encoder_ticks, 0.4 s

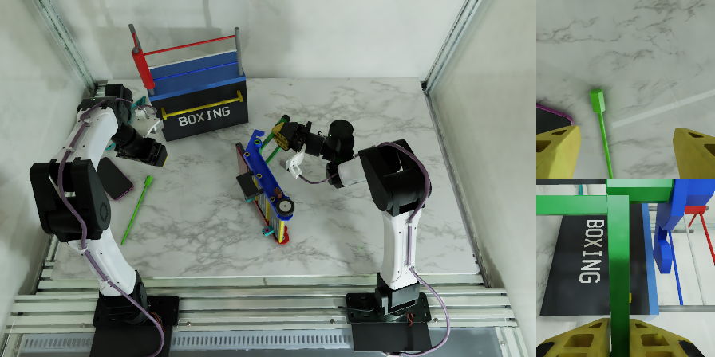R joints 18 122 56 66 -51 -90, 437 -38 145, 38 92 -1, 1 1 100, 10. L joints 5 106 86 -63 9 22, 374 305 112, 13 -15 -98, -32 -94 11, 58. Camera -170 -5 946, 50 -1 -87, -1 -100 1
2251,3433,2684,2793,1469,1028,10,2108,3252,3031,1328,2148,2294,58

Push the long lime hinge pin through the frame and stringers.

2251,3433,2684,2793,1469,1028,0,2116,3295,3064,1273,2048,2249,44
